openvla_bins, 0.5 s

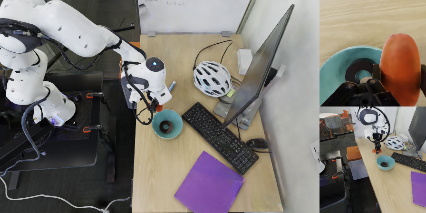R -26 0 1065, -3 46 89, 16 -87 46, 46. Camera 1104, 0 -45 -89

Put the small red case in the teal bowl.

150 179 154 130 131 127 19
